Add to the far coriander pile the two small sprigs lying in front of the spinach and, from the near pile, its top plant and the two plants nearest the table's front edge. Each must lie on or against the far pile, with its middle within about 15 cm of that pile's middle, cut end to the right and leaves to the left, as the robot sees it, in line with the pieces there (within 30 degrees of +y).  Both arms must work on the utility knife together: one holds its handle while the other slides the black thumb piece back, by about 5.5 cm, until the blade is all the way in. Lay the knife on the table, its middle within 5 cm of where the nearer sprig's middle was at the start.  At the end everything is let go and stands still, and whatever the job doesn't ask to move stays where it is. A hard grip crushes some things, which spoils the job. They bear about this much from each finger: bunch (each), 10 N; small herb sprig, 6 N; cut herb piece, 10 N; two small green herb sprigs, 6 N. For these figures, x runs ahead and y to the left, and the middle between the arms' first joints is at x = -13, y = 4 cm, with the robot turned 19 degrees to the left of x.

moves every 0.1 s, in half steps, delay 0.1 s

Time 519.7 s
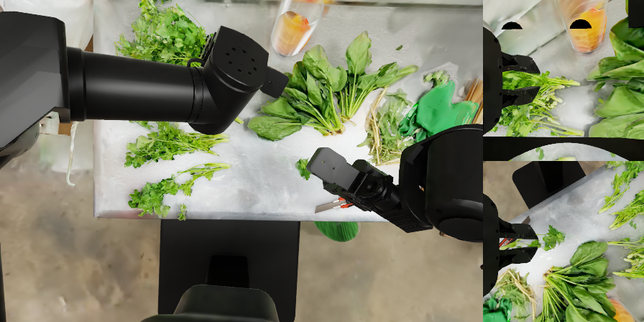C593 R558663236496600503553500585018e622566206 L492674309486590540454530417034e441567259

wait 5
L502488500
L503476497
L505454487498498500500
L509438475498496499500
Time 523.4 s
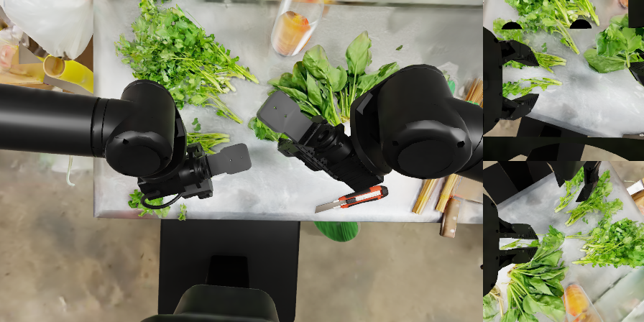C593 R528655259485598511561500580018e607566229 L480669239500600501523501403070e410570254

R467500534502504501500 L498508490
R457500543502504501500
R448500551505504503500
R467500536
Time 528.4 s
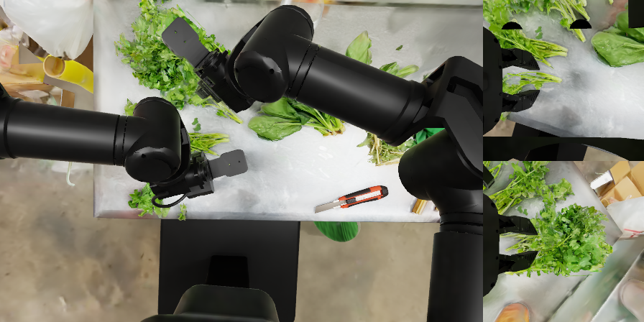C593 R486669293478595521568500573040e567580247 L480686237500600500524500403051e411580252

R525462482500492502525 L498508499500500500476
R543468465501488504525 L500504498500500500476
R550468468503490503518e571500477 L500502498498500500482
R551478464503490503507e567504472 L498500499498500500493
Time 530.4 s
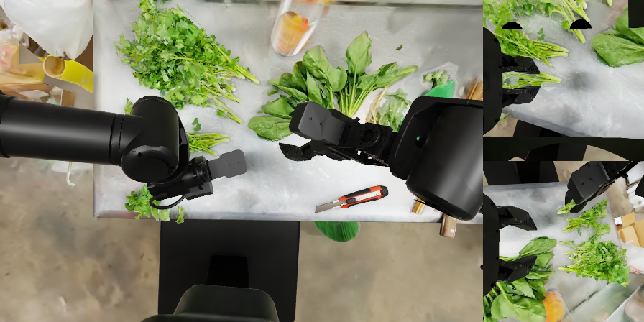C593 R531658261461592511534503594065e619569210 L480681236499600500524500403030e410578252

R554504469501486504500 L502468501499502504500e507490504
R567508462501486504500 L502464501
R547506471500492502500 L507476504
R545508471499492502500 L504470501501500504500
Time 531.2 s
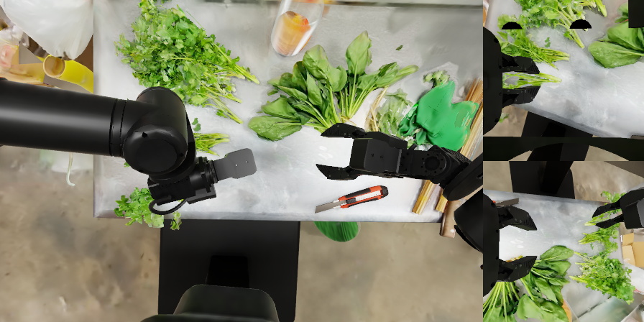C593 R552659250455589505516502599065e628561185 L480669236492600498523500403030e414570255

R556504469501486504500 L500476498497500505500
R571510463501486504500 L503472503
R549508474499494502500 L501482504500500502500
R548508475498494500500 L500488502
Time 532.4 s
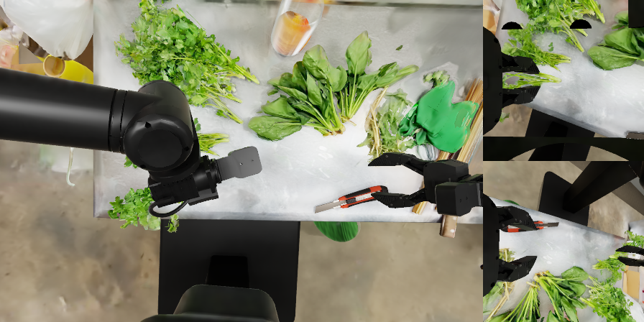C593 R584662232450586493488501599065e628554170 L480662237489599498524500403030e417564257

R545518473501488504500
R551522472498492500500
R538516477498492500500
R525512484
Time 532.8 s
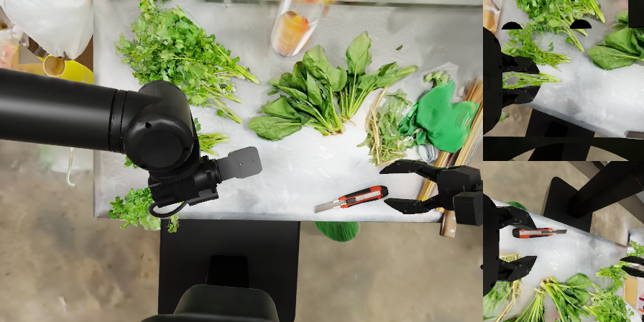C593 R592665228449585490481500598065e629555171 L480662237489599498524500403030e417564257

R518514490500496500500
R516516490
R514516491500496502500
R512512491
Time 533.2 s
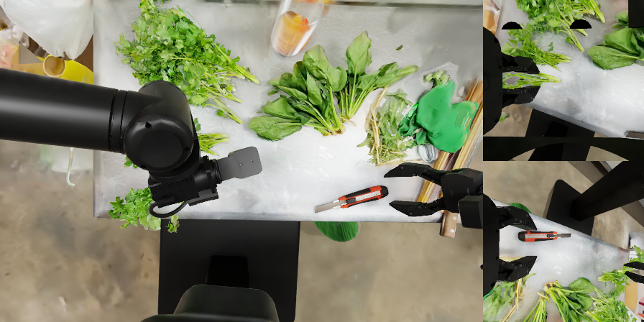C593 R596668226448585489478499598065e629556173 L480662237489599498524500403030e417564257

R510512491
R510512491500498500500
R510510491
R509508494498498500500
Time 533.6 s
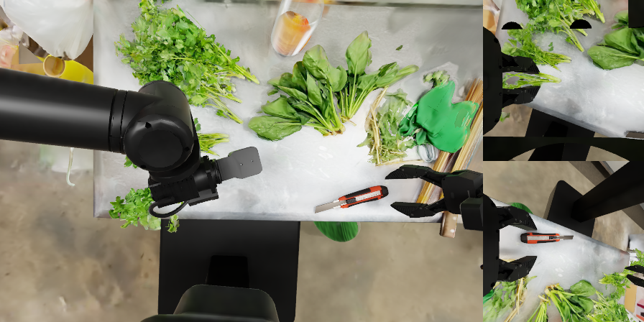C593 R598670225448585488477499597065e629558174 L480662237489599498524500403030e417564257

R503506495
hold
hold
hold
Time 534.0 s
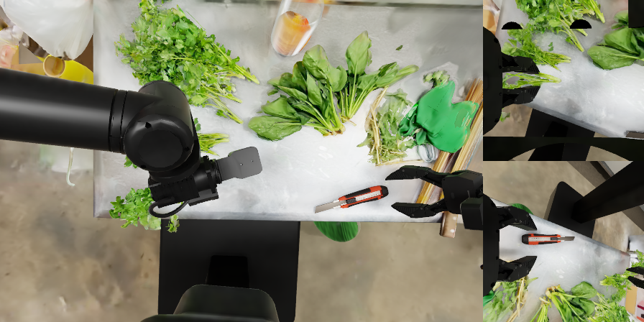C593 R598670224448585487476500597065e629558175 L480662237489599498524500403030e417564257

hold
R503506495500498500487 L496498507500502502500
R504514491500498500487 L491496514500506502500
R503524487500498500490 L481492535500512502500
R501532485 L473488553502516501500
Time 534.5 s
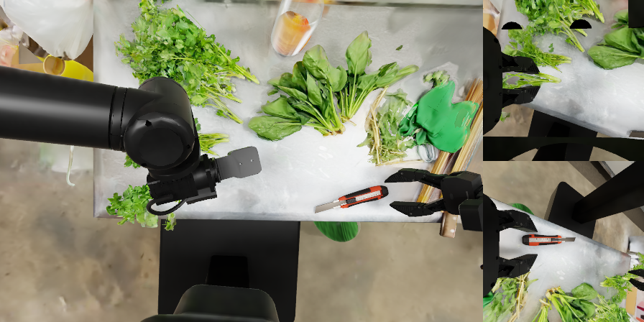C593 R599673223448585487475499597053e629560176 L478661239487599498517500402030e417563257

R497530488 L470486564505516503500
R496526493 L470484564505518503500e489486496
R495522495500498498500 L473486560502516501500e487488497
R495522495 L476484563504518501500
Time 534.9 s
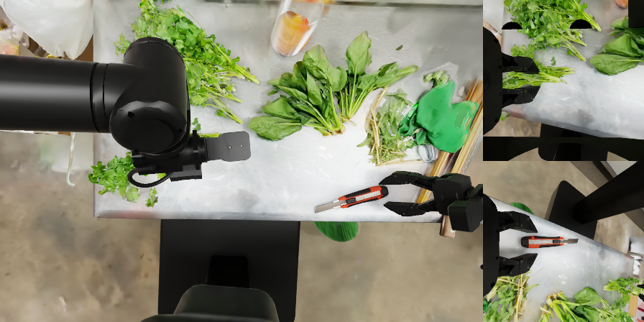C593 R598679221449585487475500597053e629562178 L471658252485599503504504400030e415562256

R493522497 L478484565504524501500
R495522497 L482484557502524501500e487456497
R497520497 L486484565505528505500e500426498
R497518497 L490488570506532507500
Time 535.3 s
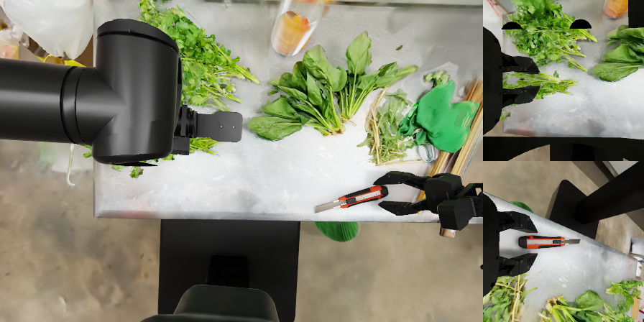C593 R597683221449585487474499597052e628564180 L469655266486599509486507401030e413556256

R498514499 L489492550503524505500
R500508498500500500460 L497496550503524505500
R502502500500500500460 L514496560505530505500
R501500498498500500460 L506496546505520505500
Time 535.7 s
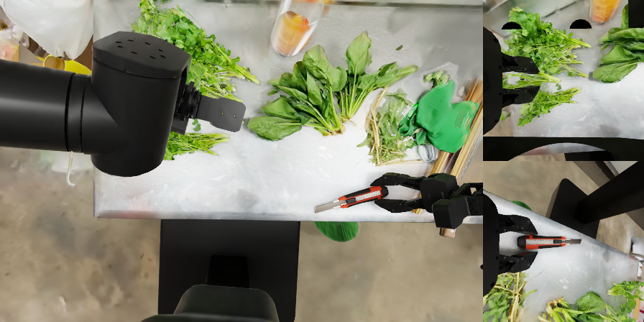C593 R596684221449585487474499597037e628565181 L471654277486598515465509407030e417544255

R500500500500500500464 L506498546505520505500
R500500500500500500464 L518498560505530505500
R500500498500500500464 L508498545503520505500
L506500546503518505500
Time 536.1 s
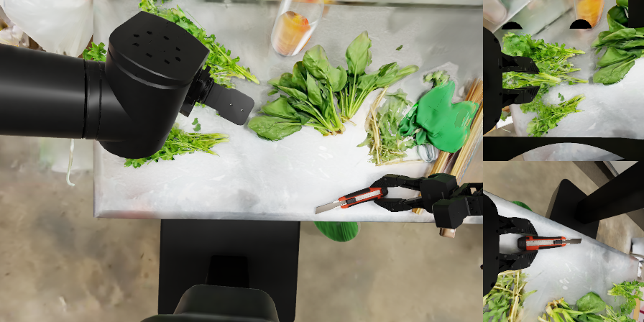C593 R596684221449585487474500597037e628565181 L474653286486597520451511413030e422539255

L517500558505528505500
R502490500 L515510558507526504500
R502482500 L509522547505520503500
R501470506 L502536528500512502500e504536509
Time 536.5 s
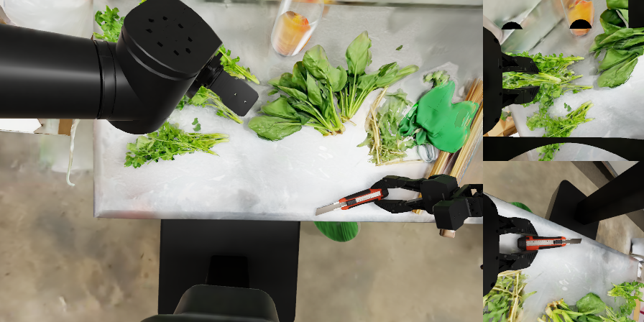C593 R597683220449585486474500597037e628564180 L479655297489596526434513426030e427539256

R499466506 L497538515e498542511
R500470508 L499536504498502500500
R499476506 L499526506
R499482506 L499522504
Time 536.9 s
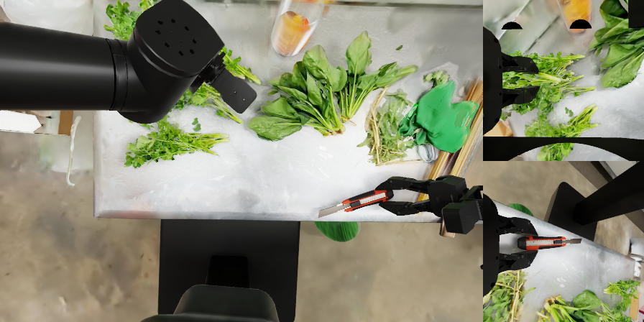C593 R597677220449585486474500597037e629561177 L479661299489596526432512427030e427545258

R499488504 L497518503
R499490504 L497518503e493526504
R499490504 L497518503e491528504
R499490506 L496518499
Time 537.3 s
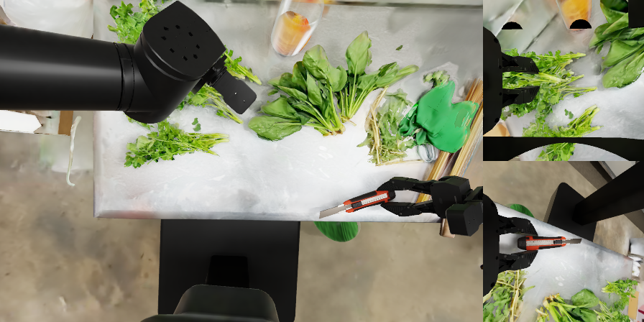C593 R596675220449585486474500597037e629560176 L479665299489596526432512428030e427548258

R499492506 L497514503
R501494506 L497508505
R501496504 L497502505
R499498504 L497500503
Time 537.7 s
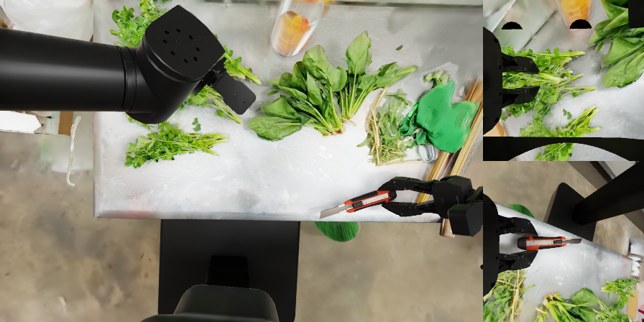C593 R597675220449585486474500597037e629559175 L479666299489596526432512428030e427550258

R499498504 L497500503
R499498504 L497500505
R499498504 L499500502
L499500502
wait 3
R493500506 L498502500500500502524
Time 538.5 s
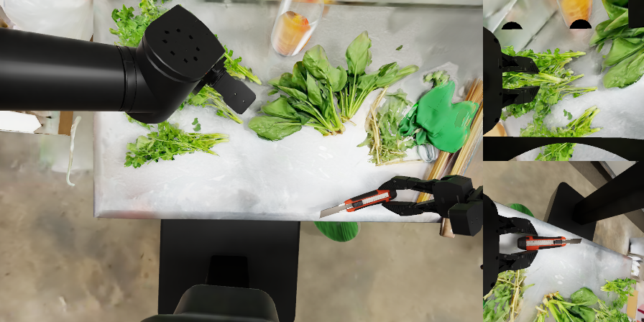C593 R596674221449585487474500597037e629559175 L479666299489596526432512428030e427550258

R484500512 L498502500500500502524
R465500527 L500502498500500500518
R449502538 L500500498500500500507
R439502545 L500492498
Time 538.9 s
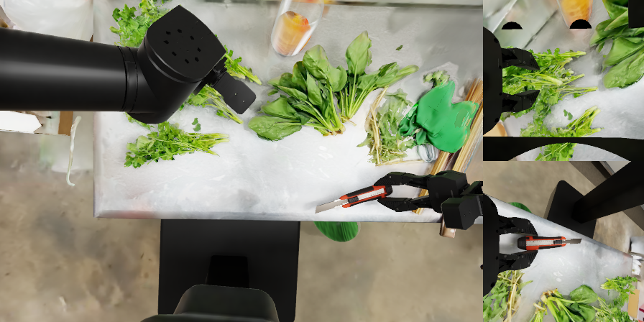C593 R591675226449585487475500597037e629560177 L479666299488596527432512428053e427550258

R438502543 L501484498e487502499
R438500543 L503478497e485500497
R438500543 L511464487499498496500
R439500545 L514448482
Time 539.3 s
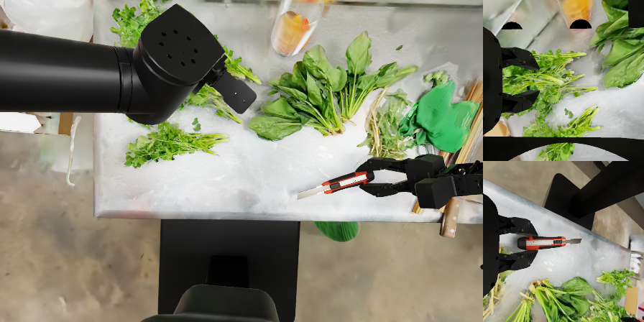C593 R579675235449585487475500597037e628563182 L479662298488596526432512427053e425549258

R452502534 L513452487499498496500
R463510525 L519466475497492488460
R470522521 L522474460494486483460
R479530515 L529484448492484475460
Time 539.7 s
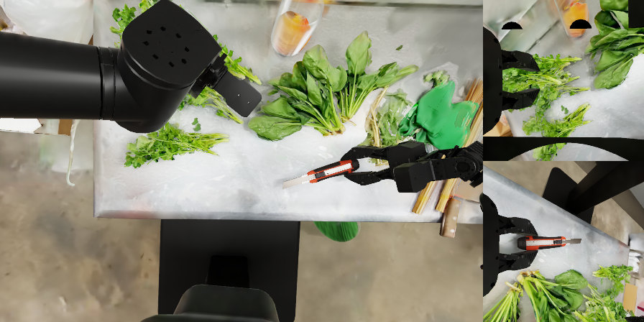C593 R571677241449585487475499597037e627567187 L482654293493597524438514423025e420547257

R489536507 L533494439491480471475e447540492
R497536497 L532500433489478472488
R499530494 L538500432487480470500
R501516494 L534498435489480470500
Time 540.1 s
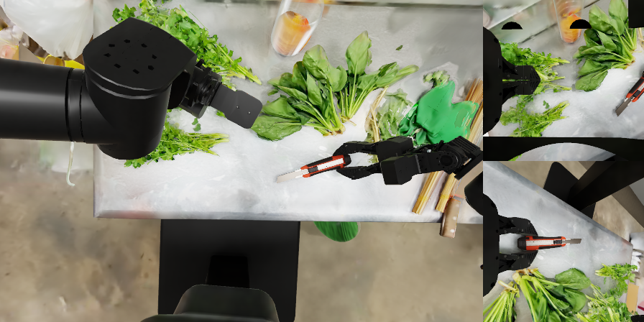C593 R569684242449585487475499597037e626570191 L488654281510598517455520413000e410555254

R499506494 L533496437489478470500
R499502496 L536498434489480470500
R499502496 L540500435489480470500
R499502496 L545506436489480472500
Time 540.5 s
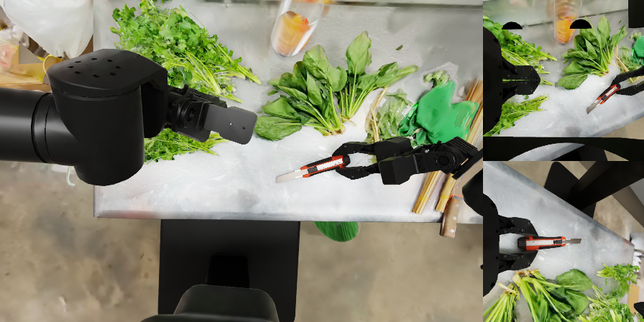C593 R570684242449585487475499597037e626571191 L494654270527595514472521407000e402565251

R499502496 L548510442490480474500
R499502496 L533508457492488483500
L534510461492488483500e495558481
L546514459493484479500e498570476
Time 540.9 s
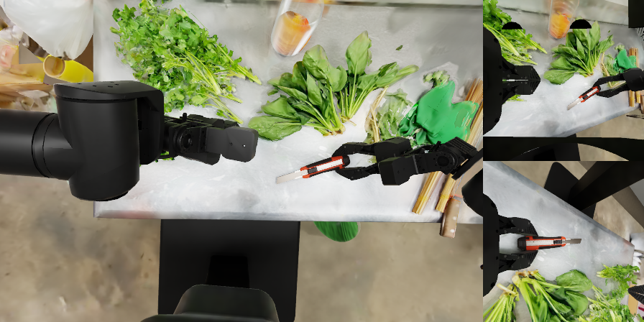C593 R569684242449585487474500597037e626571191 L502655260540591513487519403000e399577247

L543516453492486481500
L547516454492488481500
L556518456491486479500
L554522451490486482500
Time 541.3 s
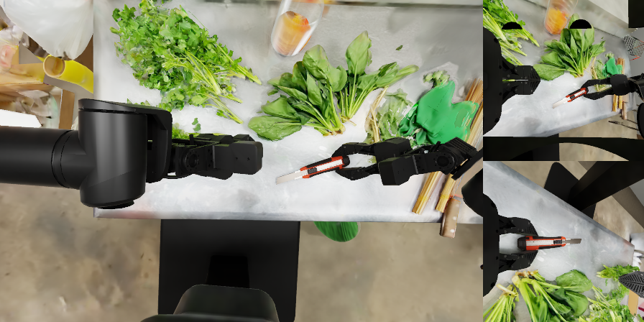C593 R569684242449585487474500597037e626571191 L513659251552584514501515401000e399591241

L553522455492486481500
L557522454491486479500
L555524452492486481500
L551530455492486483500e515562458
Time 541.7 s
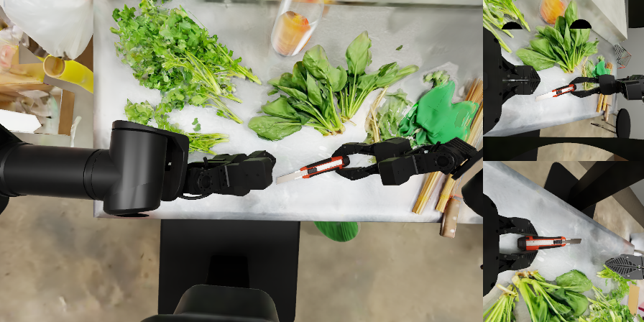C593 R569684242449585487474500597037e626571191 L524663243562577516514509401000e402602235

L544532459493488485500e512556456
L535528465493490487500
L529522475495492489500
L518516481497496495500
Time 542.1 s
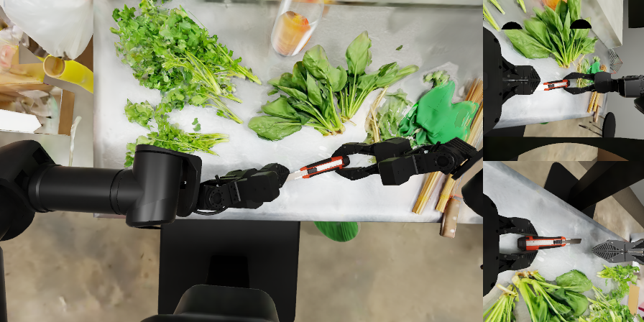C593 R569684242449585487474500597037e626571191 L532669237568571518522504402000e404611229

L513516485497498497500
L514514491499496496500
L511516487497498497500
L512510489
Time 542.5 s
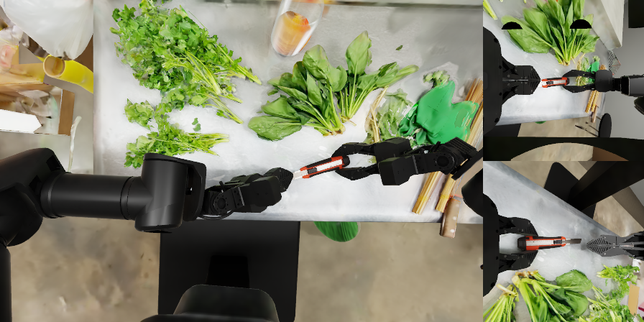C593 R569684242449585487474500597037e626571191 L534671235569570518524502403000e405613227

L508510492498498499500
L511510493499496496500
L511512493
L506510492
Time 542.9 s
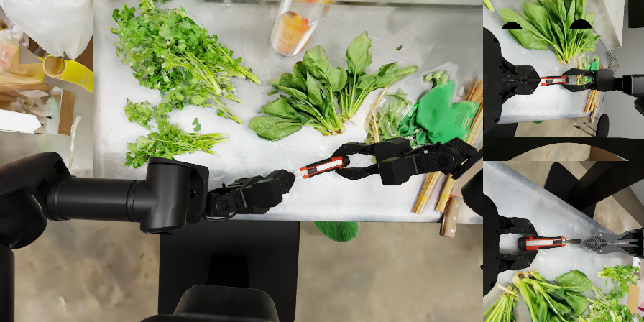C593 R569684242449585487474500597037e626571191 L536674233570569519525501403000e406615225

L503502497
hold
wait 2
L508502500
L513504501
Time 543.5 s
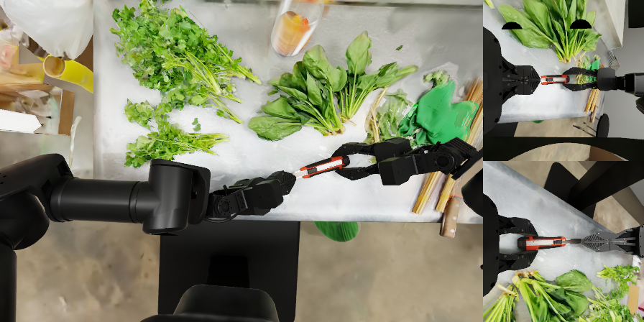C593 R569684242449585487474500597037e626571191 L537674233570569519525501403000e407616225

L522508505500498498500
L531514509
L540518511
L544520512
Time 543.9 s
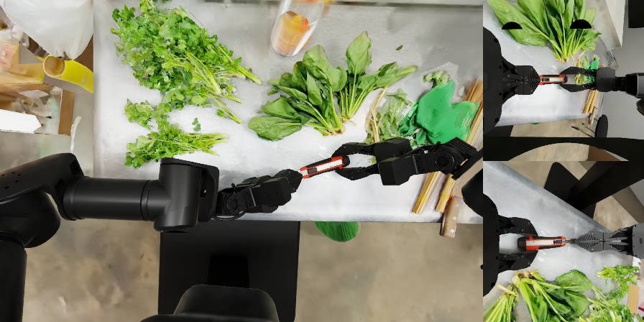C593 R569684242449585487474500597037e626571191 L543677234571568520526501403000e413618225

L540516511498498500500
L533514509
L529508510
L527502510
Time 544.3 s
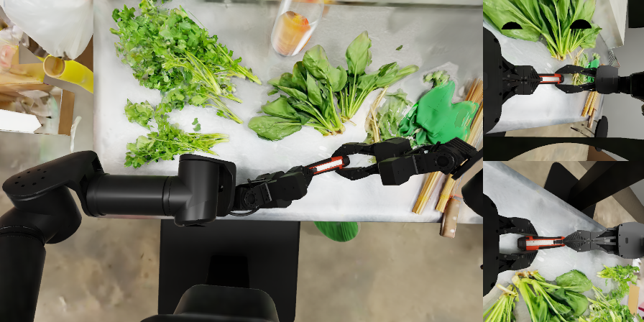C593 R569684242449585487474500597037e626571191 L551680236570568520527500404000e420620226

L529500512
L534500513
L536500512
L534500513
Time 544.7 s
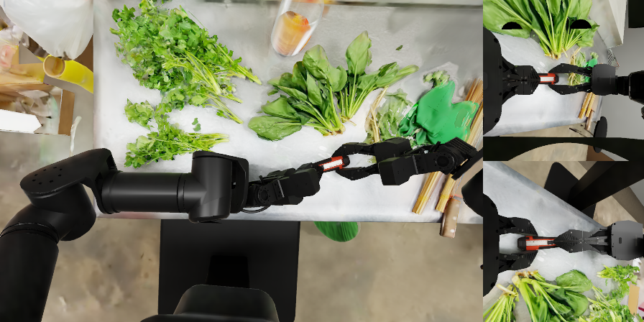C593 R569684242449585487474500597037e626571191 L558679238571568520527500404000e427621227

L534500513
L533500511
L525500509
L516502507
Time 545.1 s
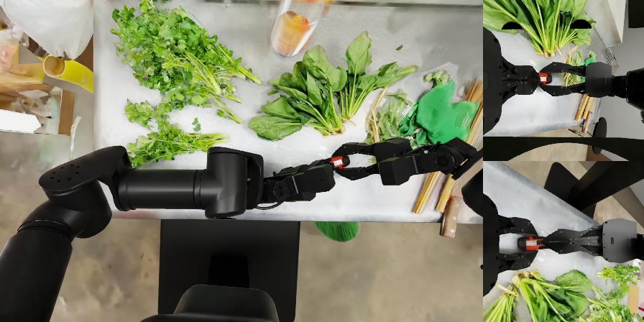C593 R569684242449585487474500597037e626571191 L564679240571568520527500404000e433621228

L507502504
hold
R496500499 L492496500
R496500499 L483490498
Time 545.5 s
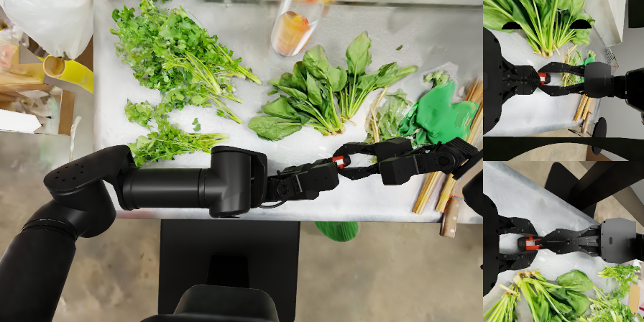C593 R570684242449585487475500597037e626571191 L565679240571568520527500404000e433621228

L472466494
L468444493
L470430495
L468430495e471498499
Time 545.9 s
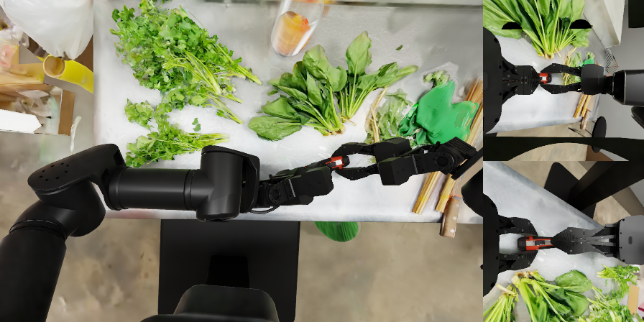C593 R569684242449585487474500597037e626571191 L559672238570569519527500404000e429620228

L477448497e478500495
L487466497
L492484500
L496494501
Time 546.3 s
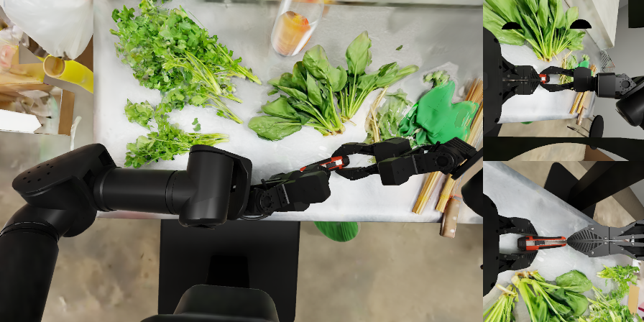C593 R569684242449585487474500597037e626571191 L555663237571568520527500404000e425620228

hold
hold
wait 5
R500500500500500500529 L495500495500500500540
R500500500500500500529 L492498492500500500540
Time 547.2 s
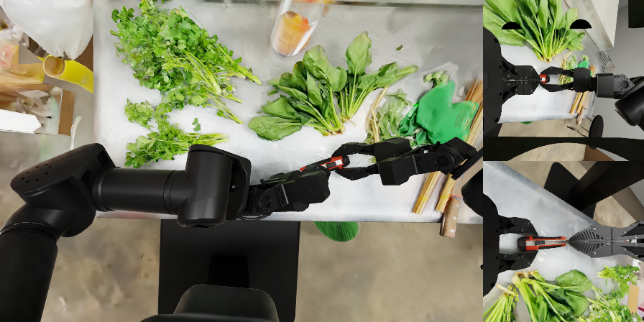C593 R569684242449585487474500597038e626571191 L554663237570568520527500404007e424620228

R500500500500500500526 L483496479500500500540
R500500500500500500512 L476492469500500500539
R500488502 L467490454500500500527
R502476501 L461488445500500500516
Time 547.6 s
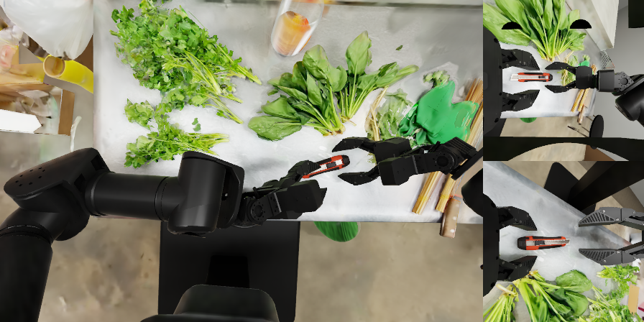C593 R569684241448585486474500597065e626570190 L549661232570568521528501404060e420620226

R505450505 L460488443500502500505
R507434504 L466488448
R506442509 L475492461
R504452507 L483496471
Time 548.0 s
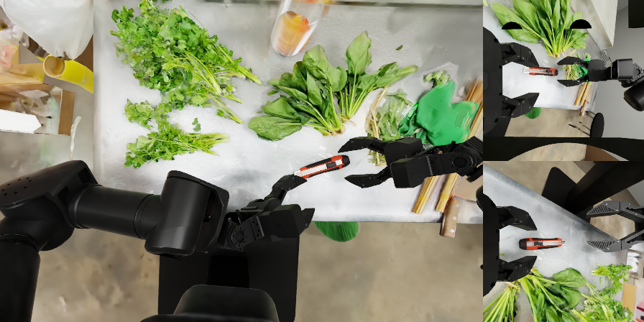C593 R571673242448585486474500597065e627566186 L542659223570568521528501404065e414621222

R503458505 L487496478
R503462505 L488498482
R503470503 L490498484
R503476503 L493500487e495506487
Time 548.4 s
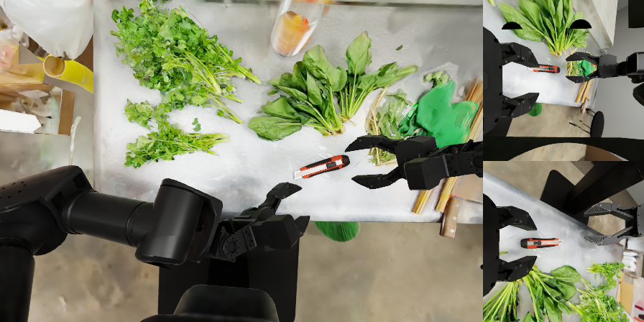C593 R571666242448585486474500597065e628563183 L540658220570568521528501404065e411621220

R503480503 L495500489
R501488504 L497498497
R500490502 L497498497
R500486502 L497498495
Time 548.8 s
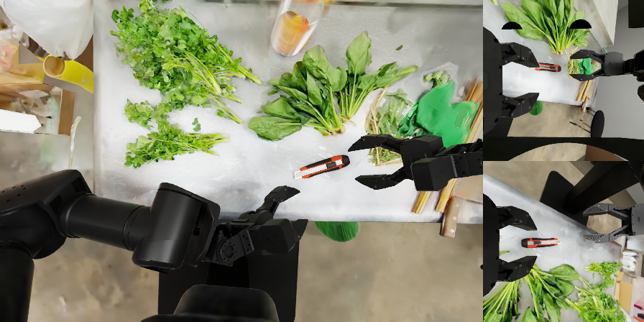C593 R572663242448585486474500597065e628561181 L539658218570568520527501404065e410621218

R503484503 L497500495
R503484503 L495500495
R500488502 L497500495
R499494502
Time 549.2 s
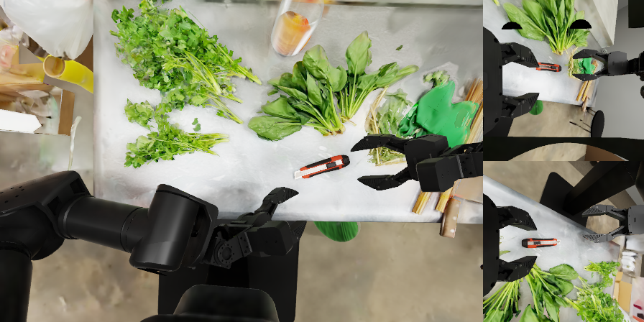C593 R572660242448585487474500597065e629560181 L538658218570568520527501404065e410621218

hold
hold
hold
hold
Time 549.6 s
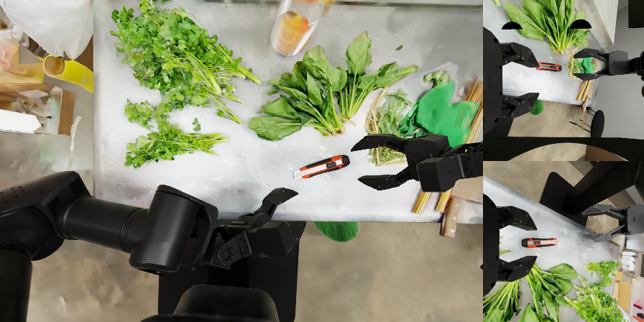C593 R572660242448585487474500597065e629560180 L538658217570568520527501404065e410621218

hold
hold
hold
hold
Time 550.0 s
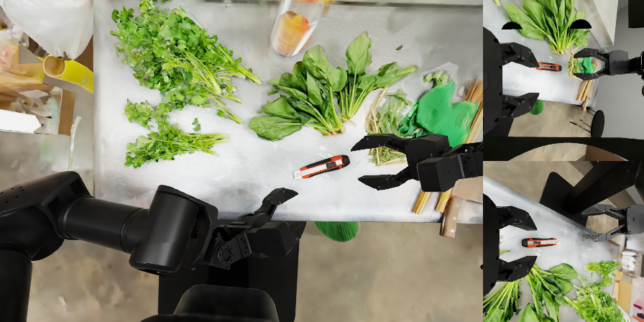C593 R572660242448585487474500597065e629560180 L538658217570568520527501404065e410621218

hold
hold
hold
hold
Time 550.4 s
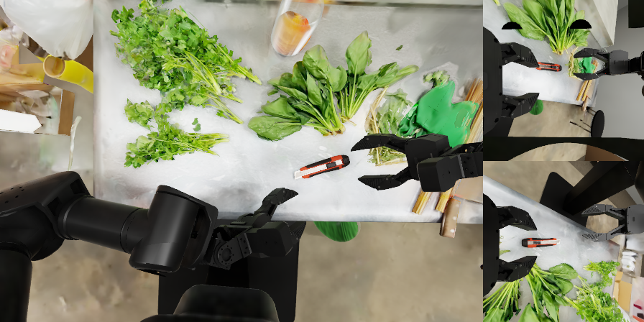C593 R572660242448585487474500597065e629560180 L538658217570568520527501404065e410621218

done
